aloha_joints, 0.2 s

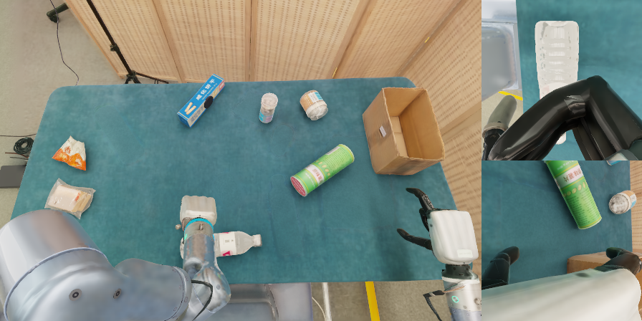R joints 4 -70 5 -87 -88 93 -3, 341 -397 180, 56 39 -72, 80 -2 61, 96, tips -1 76 138, -6 155 140, -18 81 92, -32 81 77, -46 84 65. L joints -124 -76 2 -113 -67 57 46, 308 85 109, -33 -14 -93, 93 10 -35, 98, tips 9 68 139, 20 157 146, 26 73 91, 37 79 72, 53 79 64. Camera 221 -15 798, 37 2 -93, 1 -100 -1
[-2.171, -1.333, 0.039, -1.969, -1.175, 1.000, 0.810, 1.00, 0.009, 0.068, 0.139, 0.020, 0.157, 0.146, 0.026, 0.073, 0.091, 0.037, 0.079, 0.072, 0.053, 0.079, 0.064, 0.065, -1.222, 0.084, -1.519, -1.543, 1.619, -0.061, 1.00, -0.001, 0.076, 0.138, -0.006, 0.155, 0.140, -0.018, 0.081, 0.092, -0.032, 0.081, 0.077, -0.046, 0.084, 0.065]

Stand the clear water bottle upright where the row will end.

[-2.254, -1.461, -0.009, -1.857, -1.276, 1.052, 0.840, 1.00, 0.009, 0.068, 0.139, 0.020, 0.157, 0.146, 0.026, 0.073, 0.091, 0.037, 0.079, 0.072, 0.053, 0.079, 0.064, 0.065, -1.222, 0.084, -1.519, -1.543, 1.619, -0.061, 1.00, -0.001, 0.076, 0.138, -0.006, 0.155, 0.140, -0.018, 0.081, 0.092, -0.032, 0.081, 0.077, -0.046, 0.084, 0.065]
